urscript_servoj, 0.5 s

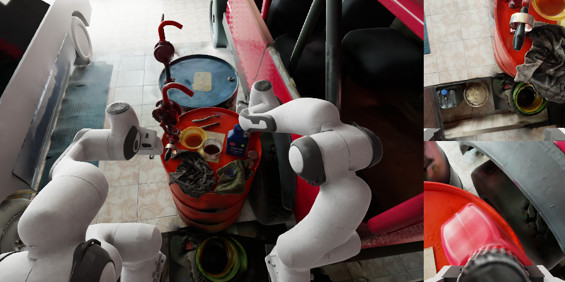R joints 11 15 1 -120 -12 143 93, 596 -196 208, 16 -9 -98, -47 -89 1, 43. L joints 1 -37 0 -159 0 121 45, 330 314 297, -1 0 -100, 1 -100 0, 78. Camera -144 34 1101, 57 -1 -82, 1 -100 2
servoj([0.1845, 0.2669, 0.0157, -2.0985, -0.2103, 2.4966, 1.6301]) # right
rq_move(113) # right
servoj([0.0166, -0.6503, 0.0081, -2.7709, 0.0066, 2.1074, 0.7907]) # left
rq_move(0) # left

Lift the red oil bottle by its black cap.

servoj([0.1841, 0.2596, 0.0158, -2.1016, -0.2092, 2.4972, 1.6308]) # right
rq_move(249) # right
